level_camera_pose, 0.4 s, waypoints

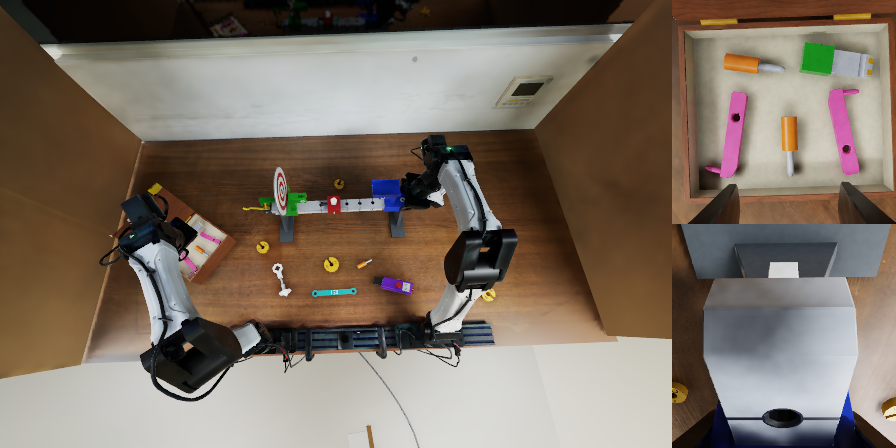R 198 760 355, -33 94 -2, 3 -1 -100, 47. L -438 713 215, -34 91 23, 57 0 82, 40. Camera 909, -1 94 35, 100 1 0
R549690339467594498503499400047 L391678304466591523557500582040

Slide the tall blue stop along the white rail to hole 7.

R547690339465594498502498400042 L390678304466591523557500582040
